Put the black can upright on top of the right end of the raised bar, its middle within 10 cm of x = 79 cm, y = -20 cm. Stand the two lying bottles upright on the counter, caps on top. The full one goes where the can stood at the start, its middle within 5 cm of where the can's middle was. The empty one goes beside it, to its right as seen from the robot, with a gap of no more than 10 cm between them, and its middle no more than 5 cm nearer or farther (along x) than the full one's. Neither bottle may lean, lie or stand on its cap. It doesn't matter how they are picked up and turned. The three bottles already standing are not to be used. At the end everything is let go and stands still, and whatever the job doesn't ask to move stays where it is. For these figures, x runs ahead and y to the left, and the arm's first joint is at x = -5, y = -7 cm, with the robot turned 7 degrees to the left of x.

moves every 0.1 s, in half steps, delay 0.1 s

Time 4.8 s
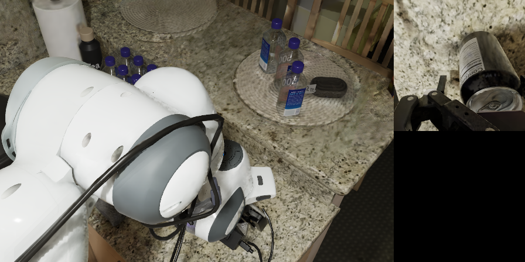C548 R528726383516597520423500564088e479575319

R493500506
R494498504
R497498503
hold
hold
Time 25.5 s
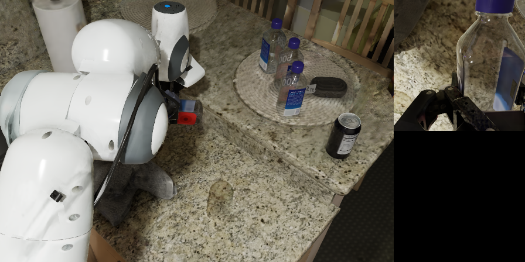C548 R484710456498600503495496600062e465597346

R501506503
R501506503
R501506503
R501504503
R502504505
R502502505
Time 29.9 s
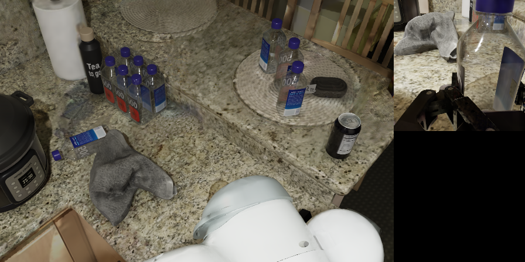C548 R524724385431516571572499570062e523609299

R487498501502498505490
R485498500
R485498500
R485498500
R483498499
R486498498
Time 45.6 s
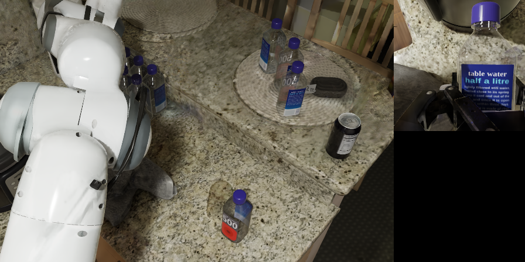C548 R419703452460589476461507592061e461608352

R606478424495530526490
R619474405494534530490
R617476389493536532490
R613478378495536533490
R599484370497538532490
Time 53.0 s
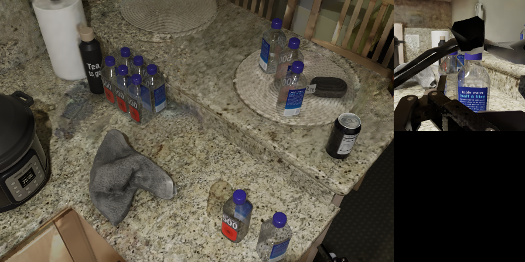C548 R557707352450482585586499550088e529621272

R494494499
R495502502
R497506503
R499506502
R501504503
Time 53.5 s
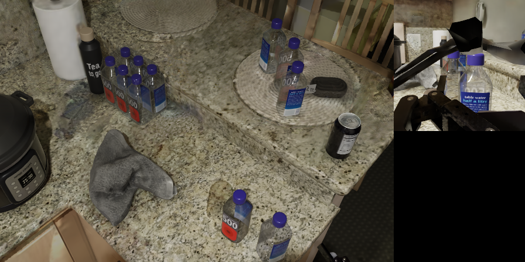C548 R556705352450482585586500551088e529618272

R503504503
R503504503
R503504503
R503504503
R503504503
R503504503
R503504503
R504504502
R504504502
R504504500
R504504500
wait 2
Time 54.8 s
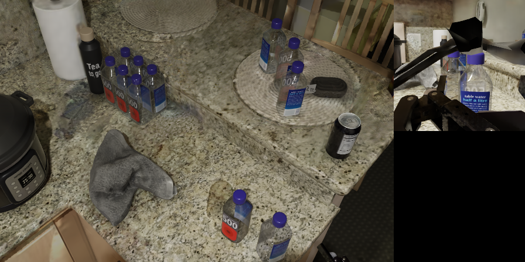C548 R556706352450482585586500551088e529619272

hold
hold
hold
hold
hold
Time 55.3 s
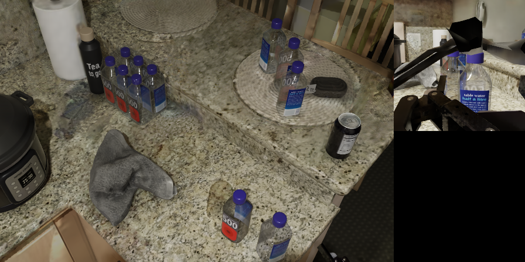C548 R556706352450482585586500551088e529619272

hold
hold
hold
hold
hold
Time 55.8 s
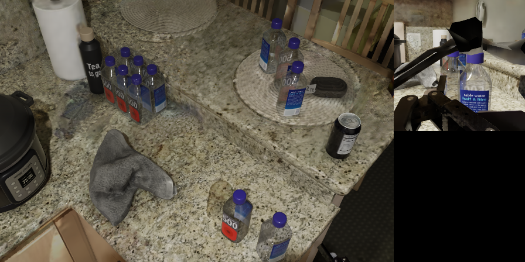C548 R556706352450482585586500551088e529619272

hold
hold
hold
hold
hold
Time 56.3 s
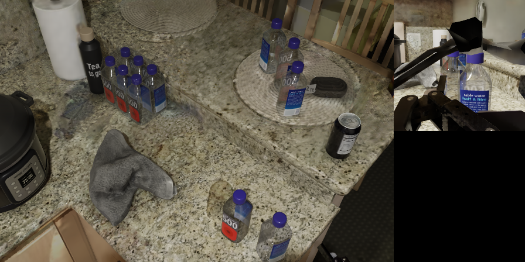C548 R556706352450482585586500551088e529619272

done
